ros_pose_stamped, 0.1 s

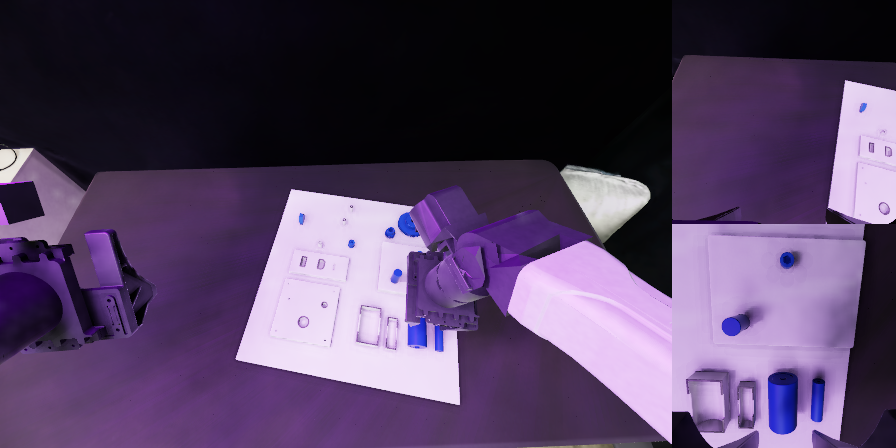R 298 -157 81, 15 -3 -99, -22 -97 0, 45. L 333 243 230, 73 -1 -68, -1 -100 0, 74. Camera 210 -1 554, 52 -5 -85, -9 -100 0
right_pose: {position: {x: 0.2976, y: -0.1571, z: 0.0812}, orientation: {x: 0.991, y: -0.112, z: 0.076, w: 0.008}}
right_gripper: {position: 0.0454}
left_pose: {position: {x: 0.3328, y: 0.2429, z: 0.2305}, orientation: {x: 0.917, y: -0.003, z: 0.399, w: 0.004}}
left_gripper: {position: 0.0738}

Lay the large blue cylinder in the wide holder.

right_pose: {position: {x: 0.3018, y: -0.1565, z: 0.0601}, orientation: {x: 0.990, y: -0.115, z: 0.080, w: 0.005}}
right_gripper: {position: 0.0466}
left_pose: {position: {x: 0.3328, y: 0.2429, z: 0.2304}, orientation: {x: 0.917, y: -0.003, z: 0.399, w: 0.004}}
